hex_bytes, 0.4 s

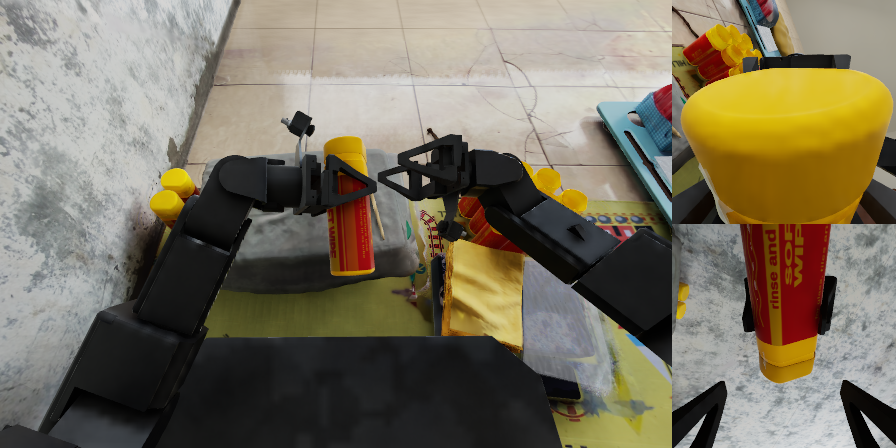R 88 352 295, -99 -16 -5, 17 -91 -38, 87. L 34 357 258, 96 26 12, 29 -88 -39, 63. Base. Camera 775, 0 87 49, 100 0 0

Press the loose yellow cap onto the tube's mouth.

7D07FA76F80D7FB7FF1F980080080080080080078C800800800
